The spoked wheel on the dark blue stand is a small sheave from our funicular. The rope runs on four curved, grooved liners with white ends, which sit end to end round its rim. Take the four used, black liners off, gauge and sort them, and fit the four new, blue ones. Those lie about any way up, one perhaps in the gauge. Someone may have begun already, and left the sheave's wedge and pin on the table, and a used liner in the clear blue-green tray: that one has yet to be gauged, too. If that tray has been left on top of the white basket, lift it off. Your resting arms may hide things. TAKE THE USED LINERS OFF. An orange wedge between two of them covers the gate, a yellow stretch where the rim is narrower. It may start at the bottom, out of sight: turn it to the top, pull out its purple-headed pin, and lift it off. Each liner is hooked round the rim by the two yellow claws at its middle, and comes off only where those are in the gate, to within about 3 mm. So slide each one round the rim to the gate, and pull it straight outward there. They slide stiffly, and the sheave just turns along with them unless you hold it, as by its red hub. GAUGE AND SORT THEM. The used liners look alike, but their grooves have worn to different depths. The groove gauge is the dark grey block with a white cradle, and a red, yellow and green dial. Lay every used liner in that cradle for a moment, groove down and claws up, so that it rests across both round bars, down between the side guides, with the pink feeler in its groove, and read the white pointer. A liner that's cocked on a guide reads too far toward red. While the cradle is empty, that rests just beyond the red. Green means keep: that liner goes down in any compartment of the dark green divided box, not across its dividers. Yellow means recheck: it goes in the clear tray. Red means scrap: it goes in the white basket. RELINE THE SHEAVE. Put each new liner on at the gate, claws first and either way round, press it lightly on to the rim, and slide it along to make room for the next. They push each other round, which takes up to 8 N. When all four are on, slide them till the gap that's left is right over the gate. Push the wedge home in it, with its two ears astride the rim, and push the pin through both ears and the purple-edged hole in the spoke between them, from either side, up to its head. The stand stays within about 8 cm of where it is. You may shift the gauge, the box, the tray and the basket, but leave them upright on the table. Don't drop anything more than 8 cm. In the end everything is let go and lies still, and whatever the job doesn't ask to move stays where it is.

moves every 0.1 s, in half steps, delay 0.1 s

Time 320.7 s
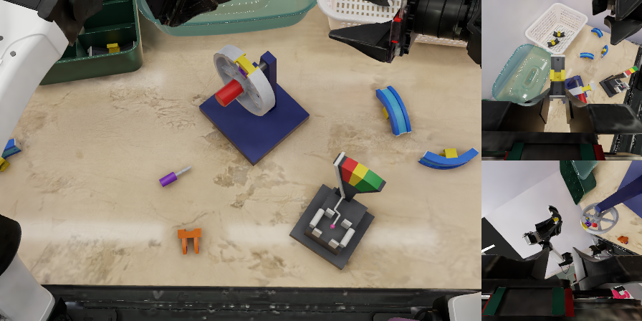C571 R531633352414529541507588453054 L492640366580546540544501410030

L488520592503474495490
L486526591501474494490
L488526592503472495490
L488526604506470494490
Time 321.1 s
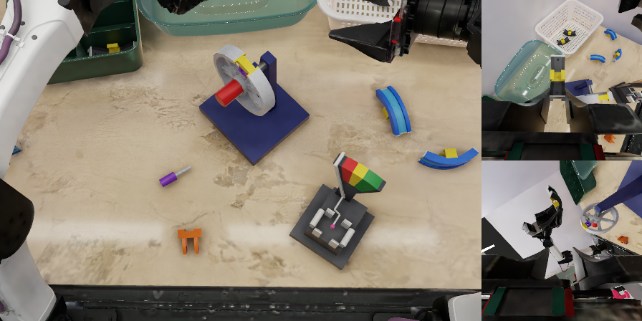C571 R531633352414529541507588453054 L492646376575547547553500415030

L488522588506476494490
L488530588504476493490
L489532591504476493490
L492536602504474493490
